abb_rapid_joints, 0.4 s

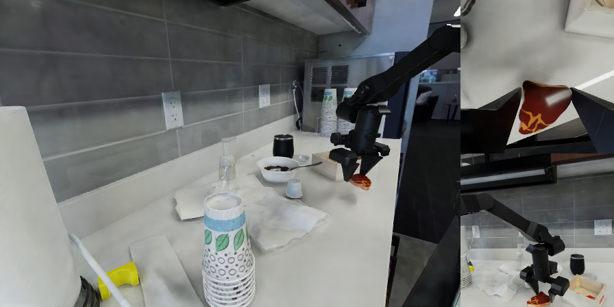R joints -31 97 66 -52 -3 -15, 278 -154 60, 12 0 -99, -27 -96 -3, 60. Camera 48 534 342, 71 -64 -29, -68 -74 -5
MoveAbsJ [-30.8,97.3,65.6,-52.4,-3.3,-15.1], vmax, fine, tool0;
g_MoveTo 60.2;

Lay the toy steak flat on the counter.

MoveAbsJ [-30.8,99.4,61.9,-46.7,-3.3,-15.1], vmax, fine, tool0;
g_MoveTo 53.7;
